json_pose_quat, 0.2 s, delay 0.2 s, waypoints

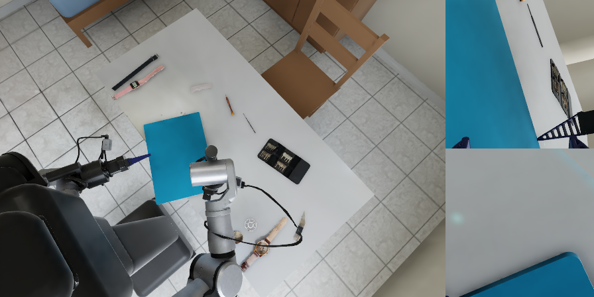R 368 -21 13, 0 1 -100, -77 -63 0, 85. L 237 205 80, 96 -18 -22, 14 -36 92, 59. Camera 355 -120 892, 15 20 -97, 78 -62 -1
{"right": {"position": [0.368, -0.021, 0.013], "rotation": [0.002, -0.904, 0.428, 0.002], "gripper": 0.085}, "left": {"position": [0.237, 0.205, 0.080], "rotation": [0.408, 0.675, 0.392, 0.474], "gripper": 0.059}}

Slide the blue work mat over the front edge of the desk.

{"right": {"position": [0.359, -0.013, 0.020], "rotation": [0.004, -0.906, 0.424, 0.005], "gripper": 0.084}, "left": {"position": [0.176, 0.197, 0.040], "rotation": [0.502, 0.586, 0.479, 0.419], "gripper": 0.044}}
